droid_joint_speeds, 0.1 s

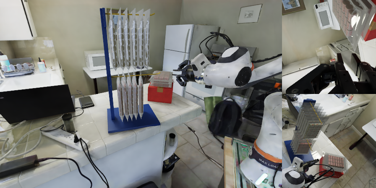R joints 8 -44 -7 -162 -115 142 47, 472 -74 256, 83 -51 -21, -3 34 -94, 21. Camera 264 652 466, 46 -78 -42, -86 -51 0

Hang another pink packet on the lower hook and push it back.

[-0.09, 0.43, 0.14, -0.15, -0.65, -0.51, 0.45, 0.76]
